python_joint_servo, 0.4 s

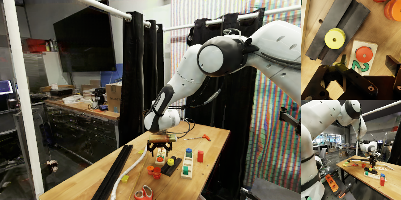R joints 4 45 -10 -103 12 148 30, 646 -63 42, 1 0 -100, 68 73 1, 74. Camera 108 480 561, 72 -65 -22, -68 -73 -5
arm.servo_j([0.064, 0.787, -0.166, -1.795, 0.210, 2.590, 0.518])
arm.gripper.move(0.074)

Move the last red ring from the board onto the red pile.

arm.servo_j([0.062, 0.823, -0.166, -1.762, 0.214, 2.573, 0.517])
